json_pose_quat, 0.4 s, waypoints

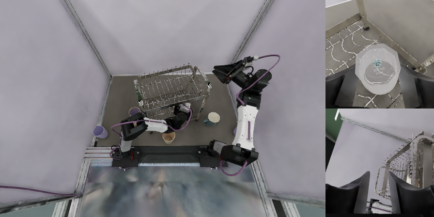R 315 -243 495, 77 64 10, 27 -18 -95, 37. L 284 -122 126, 88 -41 -24, -43 -90 -2, 71. Camera -167 12 965, 49 3 -87, 0 -100 -3
{"right": {"position": [0.315, -0.243, 0.495], "rotation": [0.612, -0.646, 0.186, -0.416], "gripper": 0.037}, "left": {"position": [0.284, -0.122, 0.126], "rotation": [0.126, 0.767, -0.179, 0.603], "gripper": 0.071}}

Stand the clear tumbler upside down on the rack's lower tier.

{"right": {"position": [0.336, -0.265, 0.453], "rotation": [0.639, -0.646, 0.248, -0.335], "gripper": 0.036}, "left": {"position": [0.282, -0.129, 0.113], "rotation": [0.138, 0.763, -0.187, 0.603], "gripper": 0.030}}
